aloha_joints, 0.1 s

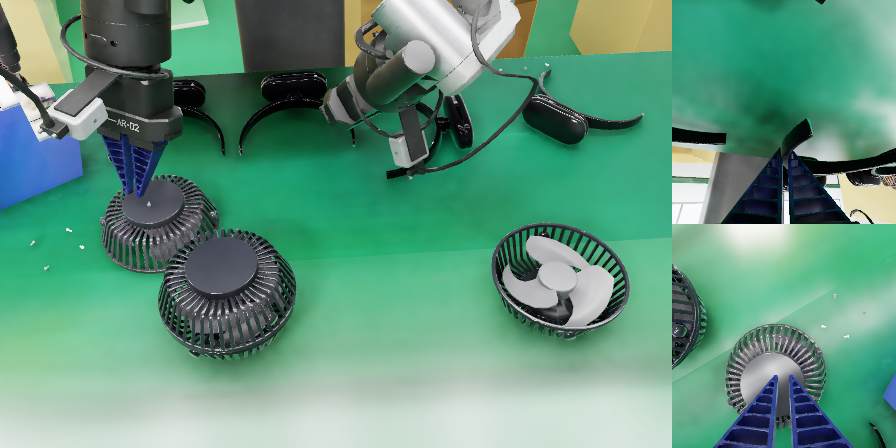R joints -31 -25 23 -106 -15 102 -26, 408 -211 76, 35 -18 -92, -49 -87 -2, 14. L joints -46 25 -44 -69 79 95 17, 236 46 29, -51 -30 -81, 54 -84 -3, 7. Camera 972 -6 624, -67 4 -75, 7 100 -1
[-0.808, 0.439, -0.761, -1.208, 1.381, 1.660, 0.296, 0.07, -0.539, -0.434, 0.399, -1.849, -0.257, 1.783, -0.456, 0.13]

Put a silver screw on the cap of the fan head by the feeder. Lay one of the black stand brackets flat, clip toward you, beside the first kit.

[-0.816, 0.445, -0.801, -1.187, 1.398, 1.622, 0.300, 0.00, -0.537, -0.447, 0.348, -1.805, -0.251, 1.810, -0.309, 0.21]
